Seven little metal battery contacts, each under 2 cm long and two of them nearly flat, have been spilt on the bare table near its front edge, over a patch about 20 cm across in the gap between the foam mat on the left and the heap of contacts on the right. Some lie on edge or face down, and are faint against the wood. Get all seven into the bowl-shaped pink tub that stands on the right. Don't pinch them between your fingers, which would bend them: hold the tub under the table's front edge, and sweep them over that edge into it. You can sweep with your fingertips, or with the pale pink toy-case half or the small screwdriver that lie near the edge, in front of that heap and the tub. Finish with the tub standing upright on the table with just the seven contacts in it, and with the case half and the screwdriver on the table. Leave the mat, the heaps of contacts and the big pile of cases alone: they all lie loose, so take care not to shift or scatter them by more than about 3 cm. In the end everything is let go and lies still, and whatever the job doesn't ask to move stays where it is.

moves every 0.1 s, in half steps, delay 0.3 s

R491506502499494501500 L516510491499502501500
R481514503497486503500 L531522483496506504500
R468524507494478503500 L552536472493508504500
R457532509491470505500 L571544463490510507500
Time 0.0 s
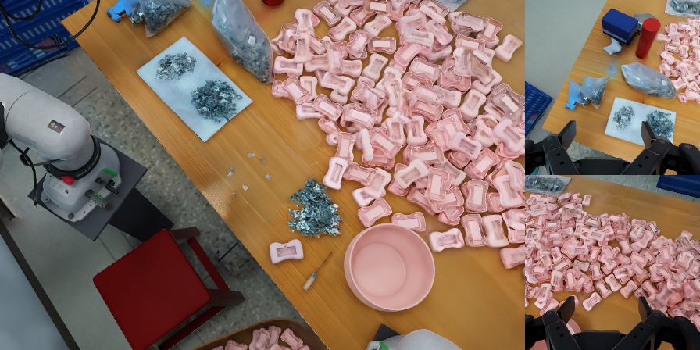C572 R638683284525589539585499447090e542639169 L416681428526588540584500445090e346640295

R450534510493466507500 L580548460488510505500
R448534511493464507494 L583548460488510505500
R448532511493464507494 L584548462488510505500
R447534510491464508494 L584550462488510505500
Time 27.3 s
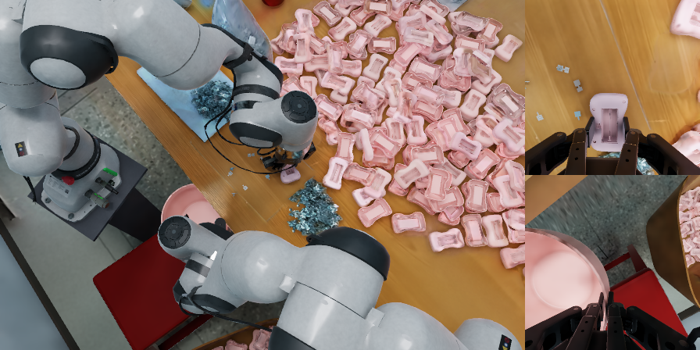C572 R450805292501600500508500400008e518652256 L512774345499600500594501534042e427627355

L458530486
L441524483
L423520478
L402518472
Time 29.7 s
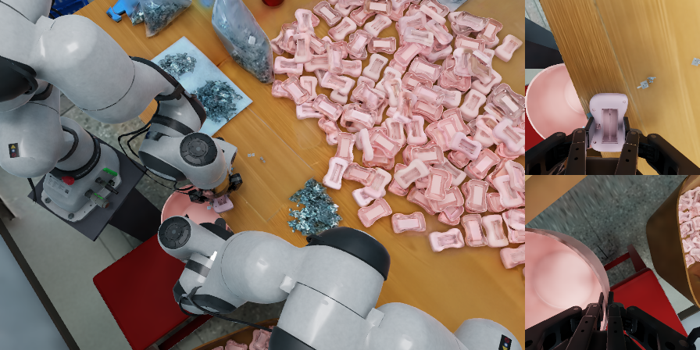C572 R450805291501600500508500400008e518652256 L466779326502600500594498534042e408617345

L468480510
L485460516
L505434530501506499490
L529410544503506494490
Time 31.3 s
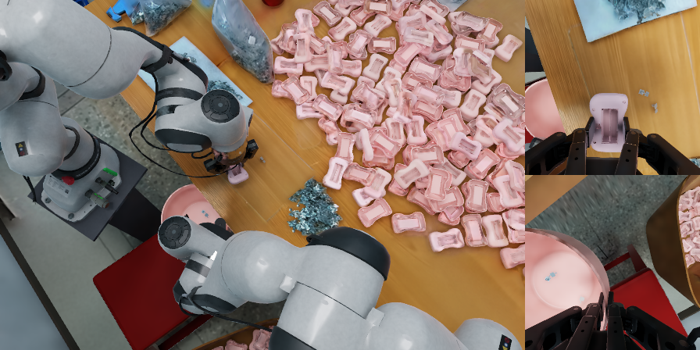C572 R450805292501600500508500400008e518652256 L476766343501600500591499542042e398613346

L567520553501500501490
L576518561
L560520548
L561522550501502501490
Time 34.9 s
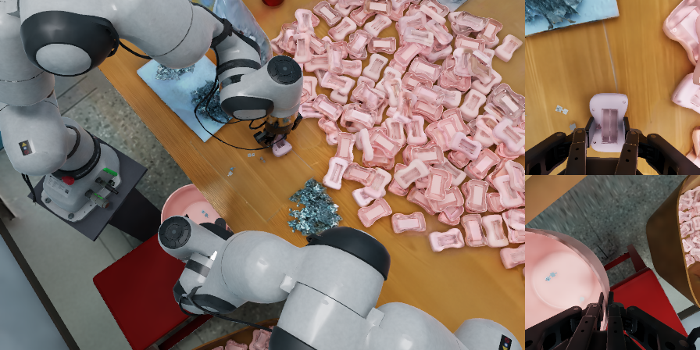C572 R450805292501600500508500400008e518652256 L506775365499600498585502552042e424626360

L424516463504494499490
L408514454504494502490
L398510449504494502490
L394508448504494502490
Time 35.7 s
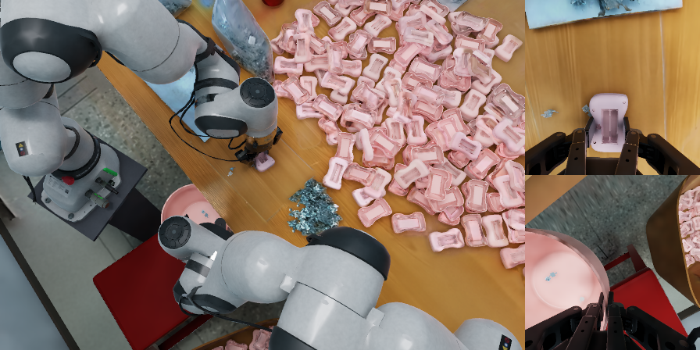C572 R450805292501600500508500400008e518652256 L492779354500600499581500558042e420623355

L402510445501492501490
L401512441501492501490
L400510439501492501490
L400506439501492501490
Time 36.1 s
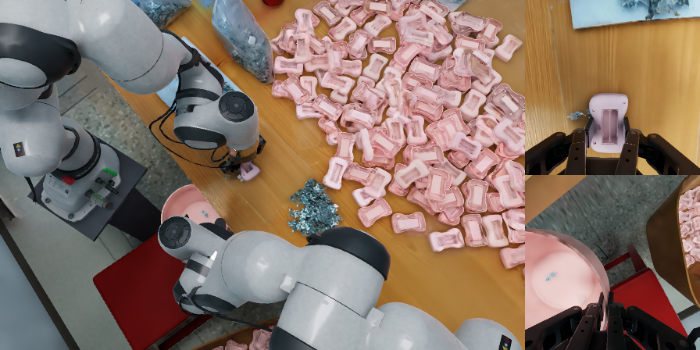C572 R450805292501600500508500400008e518652256 L482779347500600499578500562043e415620351

L400504439500492500490
L404502441500492500490
L409502444500492500490
L422502452
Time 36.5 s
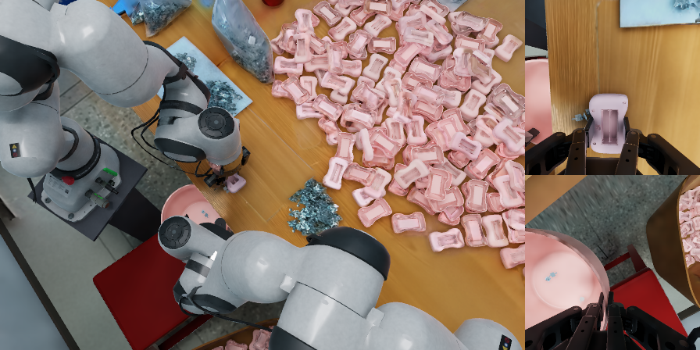C572 R450805292501600500508500400008e518652256 L472779339500600500575500566043e411618348

L433502461500496500490
L442502466500496500490
L446500470
L457500479
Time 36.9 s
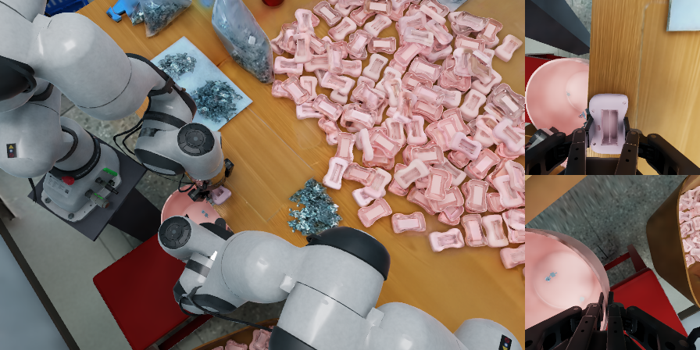C572 R450805292501600500508500400008e518652256 L462780331499600500572501569042e407616345

L467500487
L479482497
L487464504
L503438519
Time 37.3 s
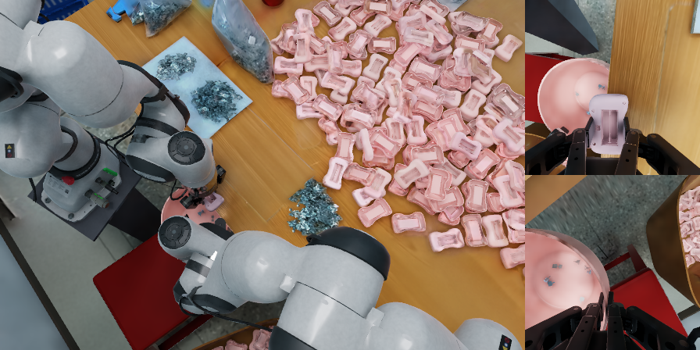C572 R450805292501600500508500400008e518652256 L457780327499600500571501570042e405615343

L522412537502504496490
L544422558503506494490
L560440570502506493490
L566466573502506496490
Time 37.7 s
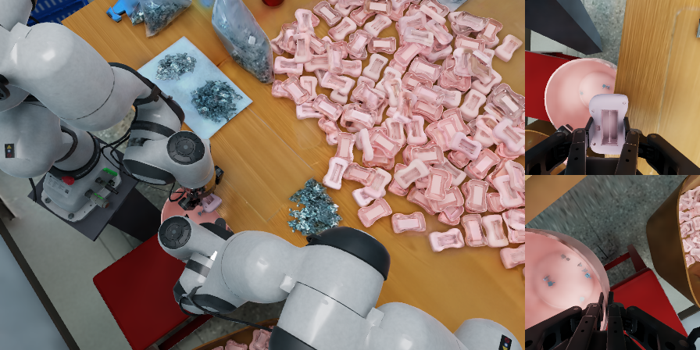C572 R450805292501600500508500400008e518652256 L457777326497600499569503572042e401614342

L568488576501506499490
L571502576500508500490
L576510572501508501490
L577518571500508503490
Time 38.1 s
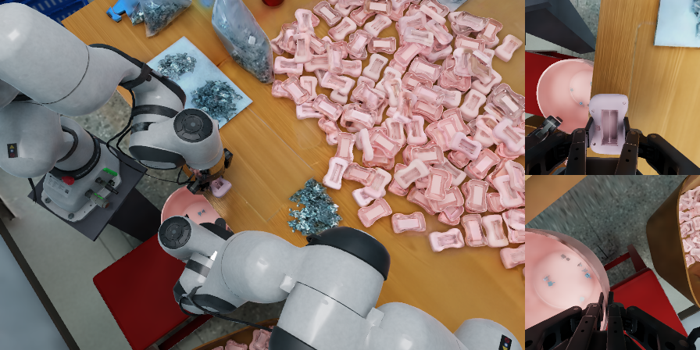C572 R450805292501600500508500400008e518652256 L464768335500600500568500573042e392612343

L578522569500508503490
L578524569500510503490
L578524572500510503490
L580522574500510503490
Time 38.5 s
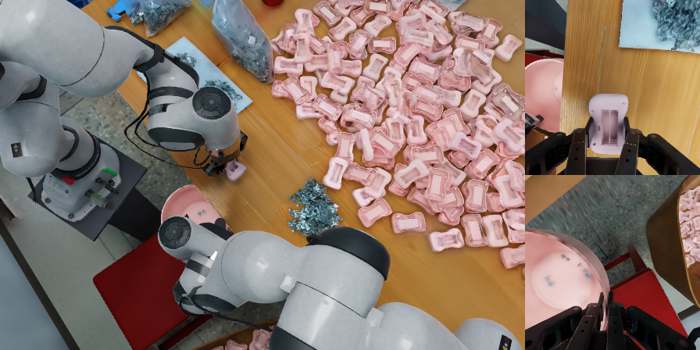C572 R450805292501600500508500400008e518652256 L474766345501600500568499574042e397613346

L578520575503510503490
L576520572503510503490
L567522566503508503490
L559524557501510501490
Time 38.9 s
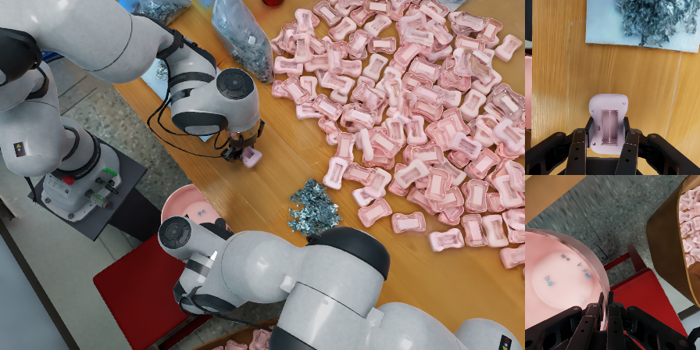C572 R450805292501600500508500400008e518652256 L485767355501600499568500573042e405616350

L550524549501510501490
L540526542501510501490
L532524536503510503490
L527524533503510503490
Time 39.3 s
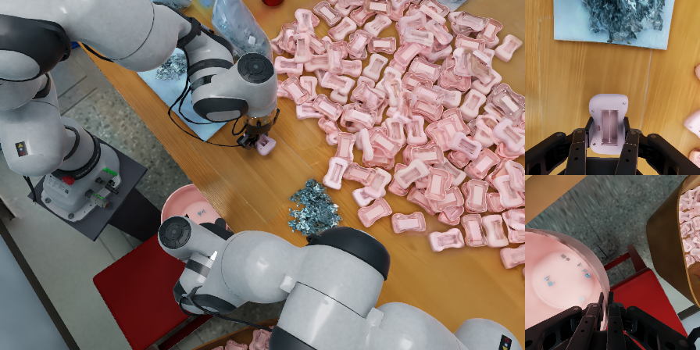C572 R450805292501600500508500400008e518652256 L494768363501600499568500573042e412618354

L524524530503510503490
L521524529503508503490
L521524529503508503490
L520524531501510501490
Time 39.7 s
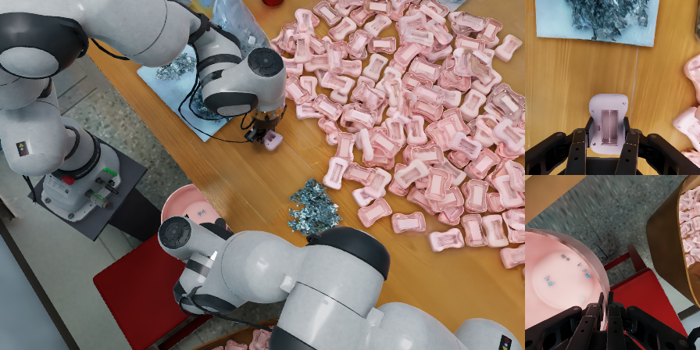C572 R450805292501600500508500400008e518652256 L498769367501600499568500573042e416620356

L518524529501510501490
L514522525501510501490e528516501
L509524519503508503490e523514498
L508524512501508501490
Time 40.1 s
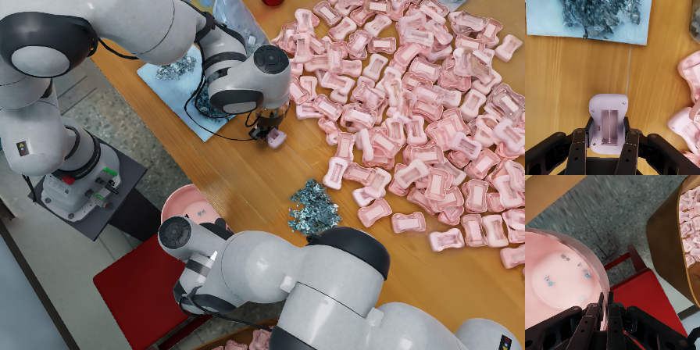C572 R450805292501600500508500400008e518652256 L501770369501600499568501574042e418622357

L507524505501508501490
L500500500500500500490
L500500500
hold
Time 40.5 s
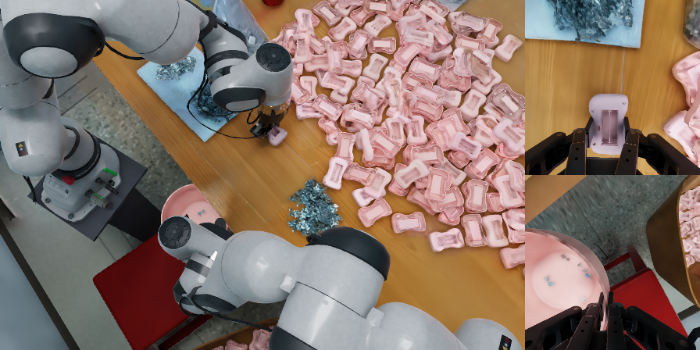C572 R450805292501600500508500400008e518652256 L501772371500600499568501573042e420623357

hold
hold
hold
hold
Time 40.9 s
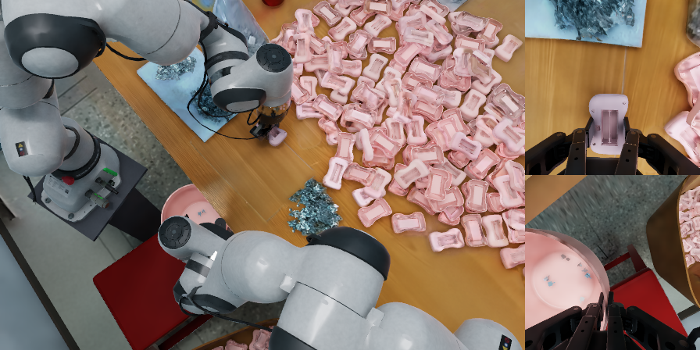C572 R450805292501600500508500400008e518652256 L501772371500600499568501573042e420623357

hold
hold
hold
hold
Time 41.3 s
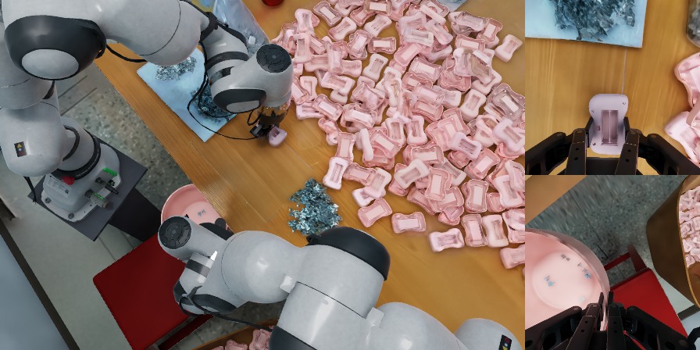C572 R450805292501600500508500400008e518652256 L501772371500600499568501574042e420623357

R485500486 L501510501
R469500471 L501522501
R449500452 L501526501
R432500440 L501532501
R432502440e458518441 L500534500
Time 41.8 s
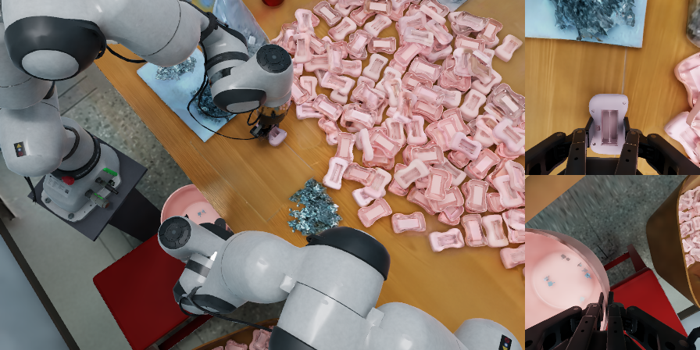C572 R450805291500600500508500400008e518652255 L501772371500600499568501574042e420623357

R438484443e464508433 L500536500
R443466449 L500536500
R450454459 L500532500
R467430476 L501528501
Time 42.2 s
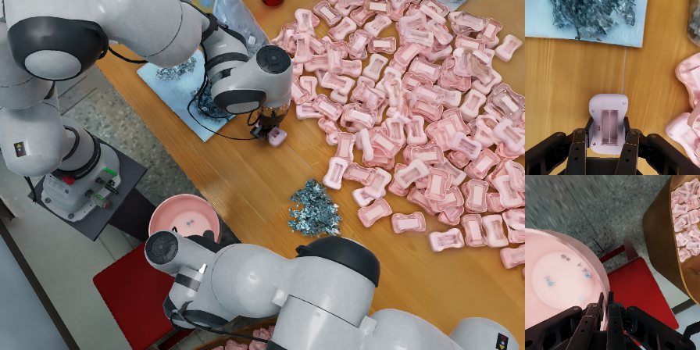C572 R441804282499600500508500400008e515653251 L501774371500600499568500574042e421623357

R488410489 L503524500
R503394500497506497492e527436452 L503520500
R511408501497506497492e524442452 L503520500
R514404495 L503518500501502499523
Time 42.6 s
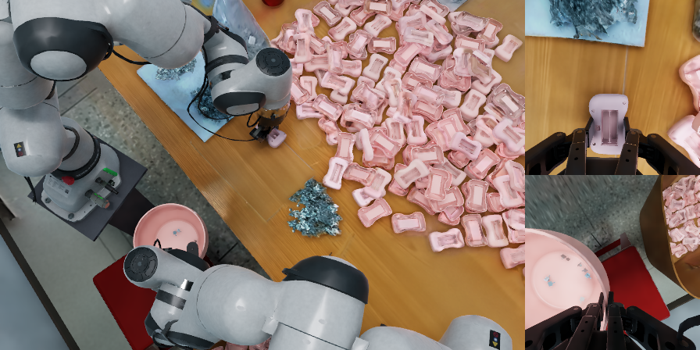C572 R433799276499600501510501400008e513652244 L501775371500600499568501574042e422624357

R518404484 L503518500500502500523
R519398480 L500514500501502501523
R522416483 L501508501501502501516
R523410484 L504500502
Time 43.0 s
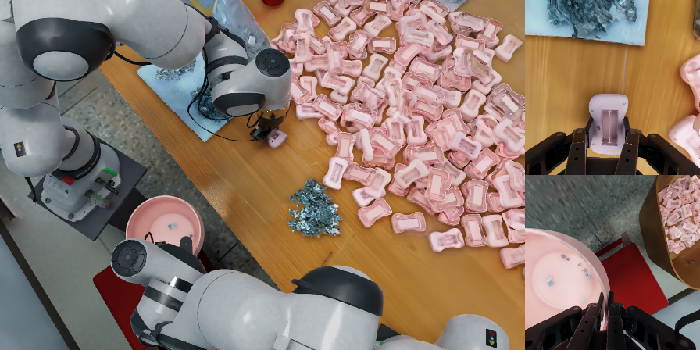C572 R431788278499600501507502400008e515646241 L501776371500600499568500573042e423625357

R522406486e540446461 L506496503
R521398484e543446458 L506496503
R518414481 L501498504
R522412483 L499486501
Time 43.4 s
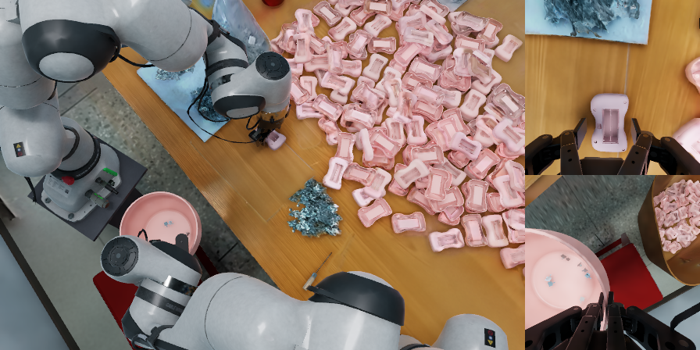C572 R431775278499600502507502400008e520639238 L501778371500600499568501573065e424626357

R530410489494498500492 L496474501
R537404496494498500492 L496462501
R536420495494496500492 L493460501
R551430506496496498492 L486438505
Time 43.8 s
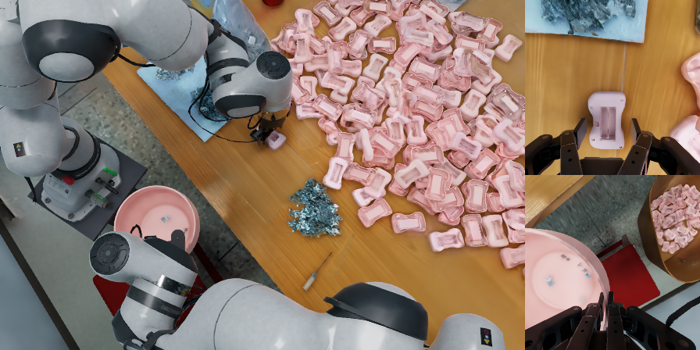C572 R432764279500600503506503400008e524634235 L502778371500600500568500573065e424626357

R564442518496496498492 L478418512
R578446530496496498492 L472400517
R567458523496496498492 L472412514
R572468526496496498492 L460424530
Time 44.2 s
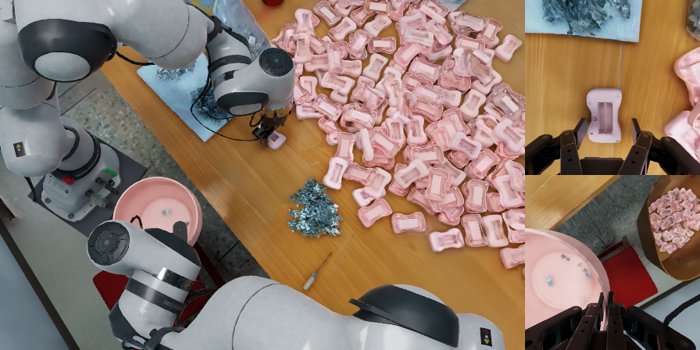C572 R435752281499600502506502400008e531628234 L503774371500600500569500573065e422624357

R576480531496494498492 L445438547
R586486539496494498492 L432446562
R572488532496494498492 L437458549
R572488535 L434460549
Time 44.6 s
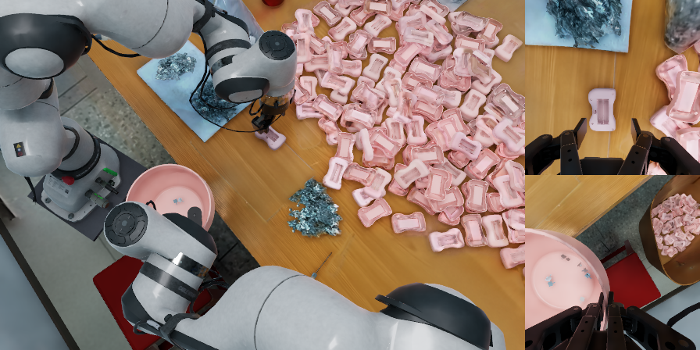C572 R443747288500600502505502400008e536625234 L503764375500600501569499572065e415620356

R570488536 L434462549
R577490541 L431464554
R563490532 L438468542
R565490533498496504492 L444470534
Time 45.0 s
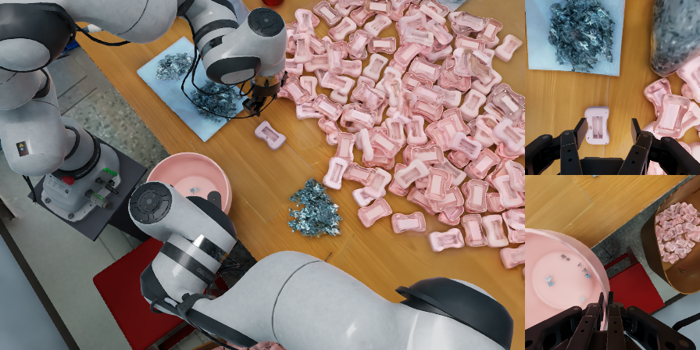C572 R454748295502600501505501400008e540623236 L497759385500600501569499572065e410618357

R567490536498496504492 L449472524
R573490542498496504492 L452472522
R559488533498496504492 L457476515
R561490534498496504492 L463478504
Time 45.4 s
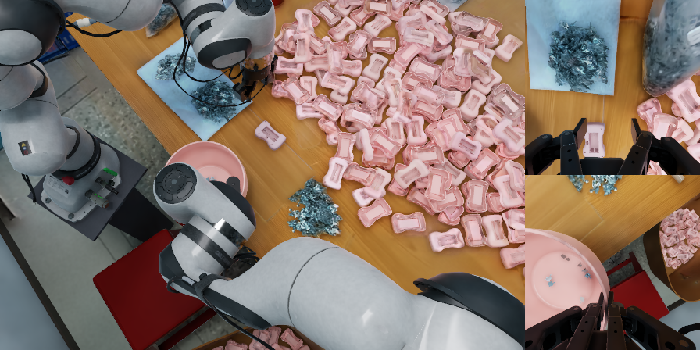C572 R464748303502600501505501400008e543622238 L491757394500600502569499572065e406616358

R562494536498494504492 L471482494
R563496537498494504492 L475484487
R554496530498496504492 L477484486
R540506518498496507492 L477484486
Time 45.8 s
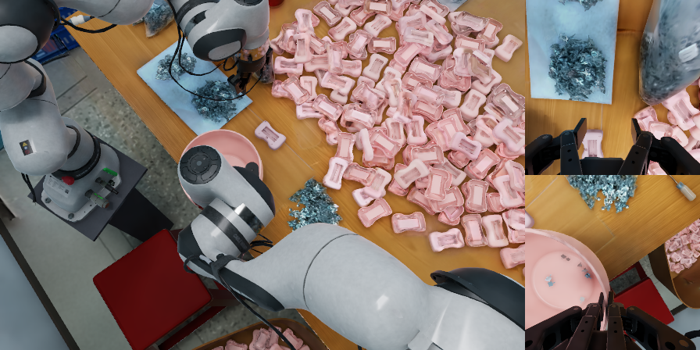C572 R473749311502600501505501400008e546621239 L488755398500600502569499572065e404616358

R524514506498496507492 L477484486
R514520498497496506492 L479486486
R509522495497496506492 L485488489
R503516497497498506492 L493492493
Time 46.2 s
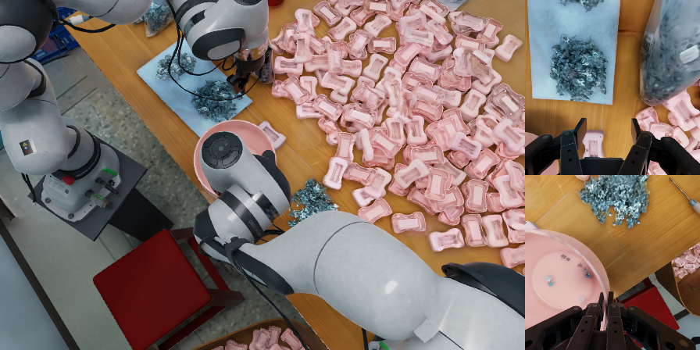C572 R481751317503600501506501400008e547621241 L487755398499600501569500572065e403615358

R497518497497498506492 L499498496
R494518497497498506492 L504502499
R493518498497498506492 L506506500
R492518497495498507492 L504506502
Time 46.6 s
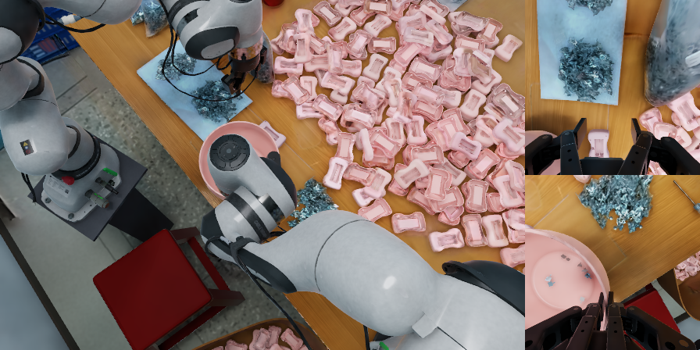C572 R484754317503600502507501400008e547621242 L485753397500600500569500573065e400614357

R492518497495498507492 L506506503
R492516497497498506492 L506506503
R492512497497498506492 L506506503
R490506495498498507492 L506506503
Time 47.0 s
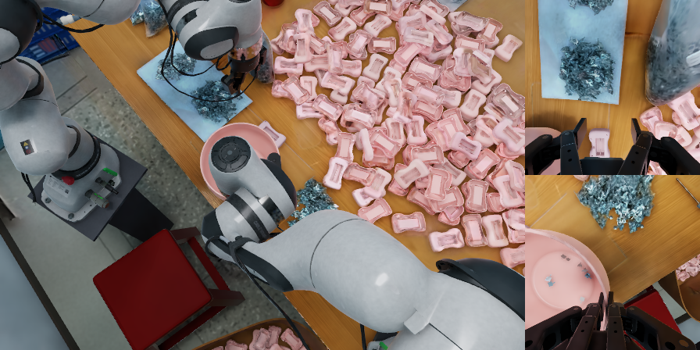C572 R484757317503600501507501400008e546622242 L485752396500600500569500573065e399614357

R490502495498498507492 L506506503
R490502492497498506492 L506506503
R490500492495498507492 L506506503
R490500492495498507492 L506504503
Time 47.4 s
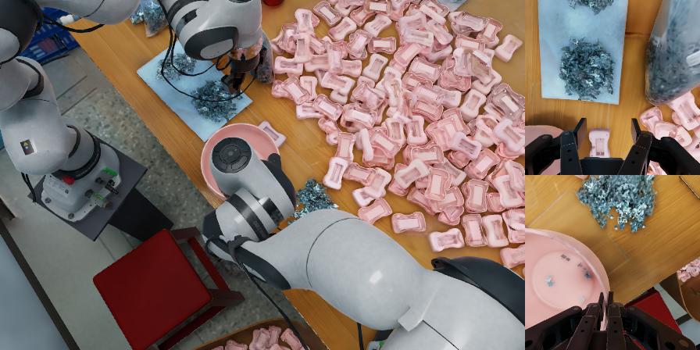C572 R484758318503600502507502400008e545622243 L485752396500600500569500573065e399614357

R492500494 L507500505
R496500496 L506500503
L504498502
hold
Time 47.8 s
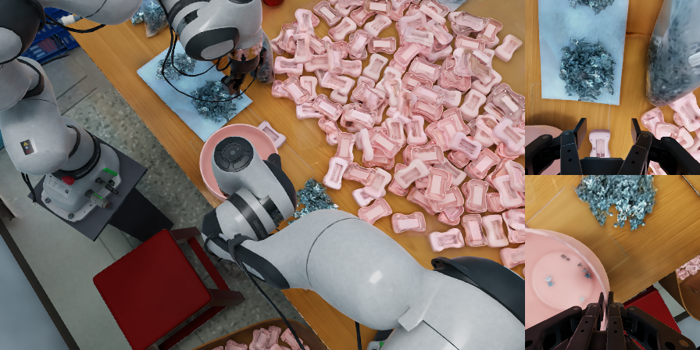C572 R484758317501600501507501400008e545622243 L485753396499600500569501573065e400614357

hold
hold
hold
R501500499500500500537
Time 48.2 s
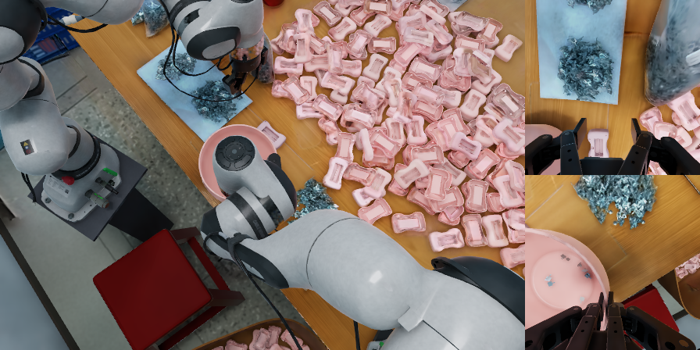C572 R483758317500600500508500400008e545622243 L485753397499600500569500573065e400614357

R501500499500500500537
R501500499500500500537
R501500499500500500525
R500500500500500500512
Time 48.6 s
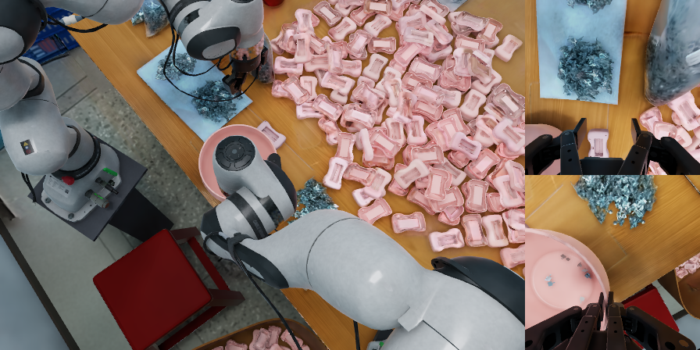C572 R483758317500600500508500400014e545622243 L485753397499600500569500573065e400614357

hold
hold
hold
hold
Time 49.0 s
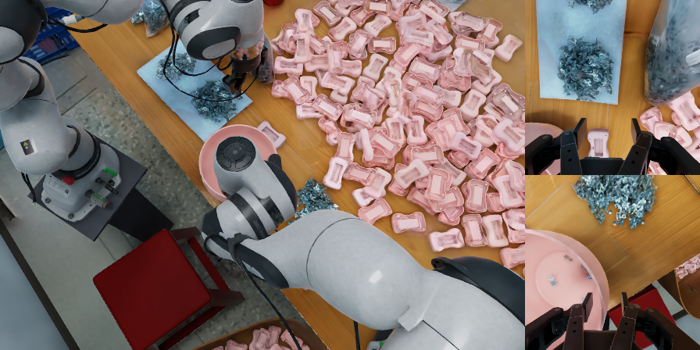C572 R483759317500600500508500400045e545622243 L485753397499600500569500573065e400614357

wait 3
R500476500
R500454500
R489414499
R480380496
R472376496
R469384498502502493500
R483426502503504492500
R498464507502504490500
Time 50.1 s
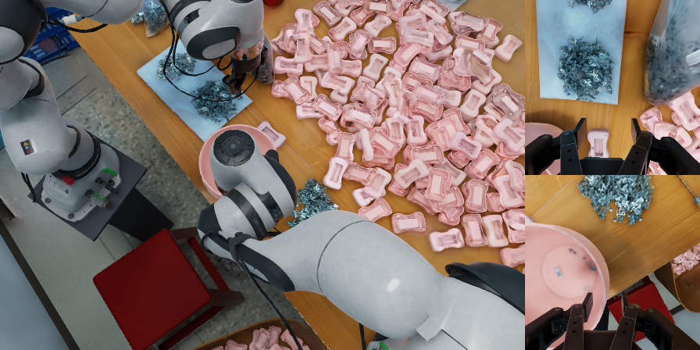C572 R480749316497600499509500400045e548620241 L485753397499600500569500573065e400614357

R509490510503504489500
R515500514503506489500
R514500512503506489500
R514500512503506489500
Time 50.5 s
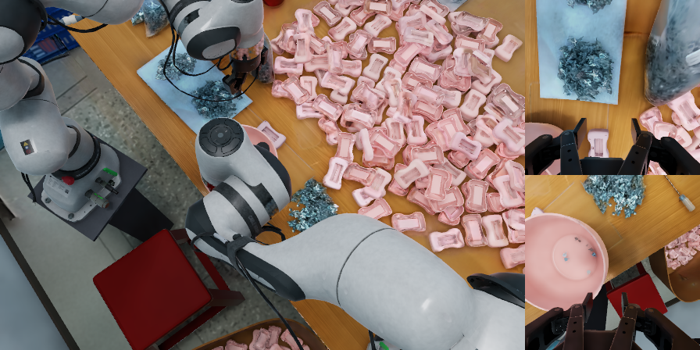C572 R475737315495600499510499400045e553618238 L485753397499600500569500573065e400614357

R508500512503504492500
R502500509502502496500
R498500507
R498502504
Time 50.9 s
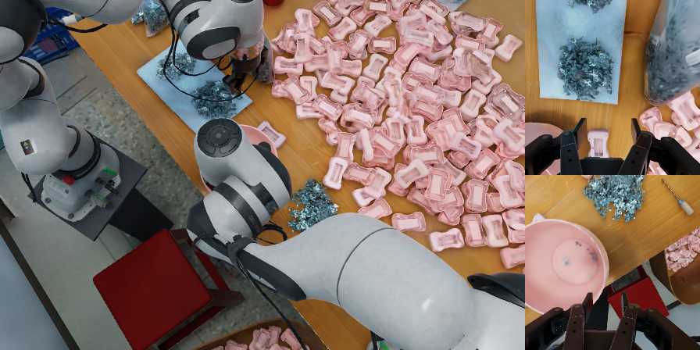C572 R477737316498600500508500400045e553618238 L486753397500600500569500573065e400614357

hold
hold
hold
hold
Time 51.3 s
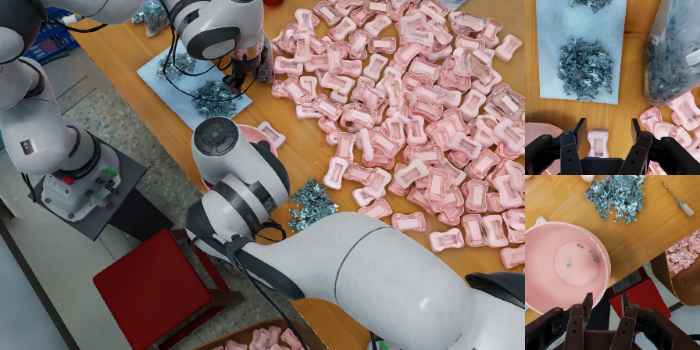C572 R477737317500600500507500400045e552618238 L486753397500600500569500573065e400614357

hold
hold
hold
hold
